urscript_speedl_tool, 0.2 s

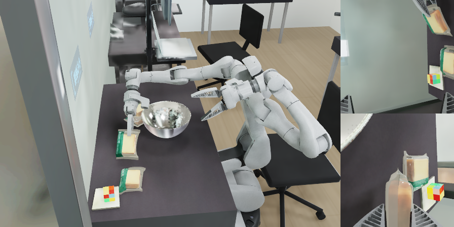R -213 1110 1428, -3 61 -79, -4 -79 -61, 32. L 122 819 1245, -93 36 -9, 37 93 1, 119. Camera 1223, 0 56 83, 100 0 0

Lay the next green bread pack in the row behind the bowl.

speedl(in_tool([0.007, -0.029, 0.096, 0.35, 0.08, -0.05]), a=5) # right
rq_move(189) # right
speedl(in_tool([0.000, 0.000, 0.000, 0.00, 0.00, 0.00]), a=5) # left
rq_move(3) # left
